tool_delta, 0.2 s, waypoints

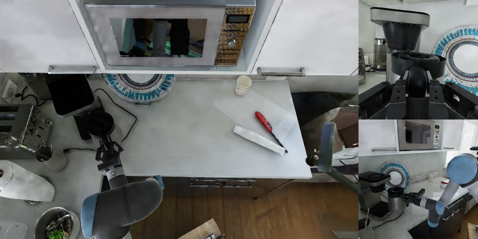R -349 1021 412, -39 -2 92, 92 -7 39, 25. Camera 1220, 0 89 46, 100 0 0

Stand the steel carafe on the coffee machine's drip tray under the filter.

R492496507500502500475
